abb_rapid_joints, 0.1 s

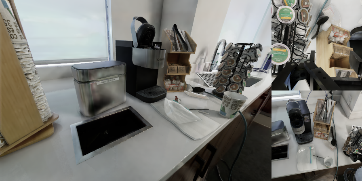R joints -8 -50 -43 -151 4 143 -54, 342 -311 316, 71 4 -70, -4 100 1, 64. Camera 270 487 329, 74 -53 -42, -57 -82 4
MoveAbsJ [-8.3,-50.4,-43.0,-151.4,4.4,142.7,-54.3], vmax, fine, tool0;
g_MoveTo 63.7;

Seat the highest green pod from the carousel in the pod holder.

MoveAbsJ [-6.3,-52.2,-49.0,-150.4,5.4,145.7,-59.9], vmax, fine, tool0;
g_MoveTo 63.8;
